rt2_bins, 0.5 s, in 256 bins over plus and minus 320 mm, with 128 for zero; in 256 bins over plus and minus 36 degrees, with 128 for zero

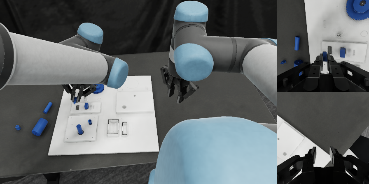R 340 -191 178, 0 0 -100, -83 -56 0, 30. L 467 153 77, -3 34 -94, -11 -94 -34, 9. Camera -130 2 726, 67 -10 -74, -15 -99 0

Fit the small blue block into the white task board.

0 128 128 128 128 128 128 164 128 128 128 128 128 128 254
